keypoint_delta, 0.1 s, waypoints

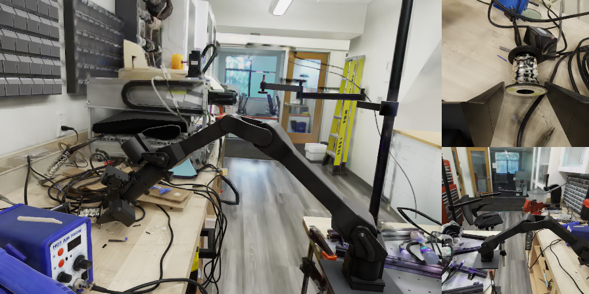R -287 349 711, -74 66 -12, -32 -19 93, 50. Camera 381, 1 21 98, 100 -6 0

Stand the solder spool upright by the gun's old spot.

R500501490488492540514508464
